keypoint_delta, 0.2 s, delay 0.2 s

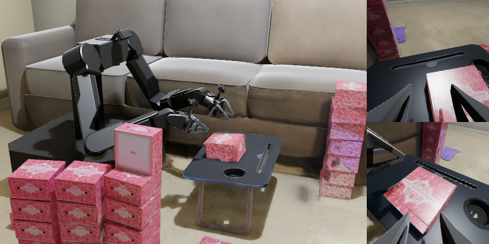R 89 642 1678, 88 40 24, 28 -4 -96, 41. L 205 623 1789, 74 44 -51, -56 -1 -83, 55. Camera 1029, 0 34 94, 100 0 0

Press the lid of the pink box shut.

R535526488509499469491503524 L500500500497500496503500504
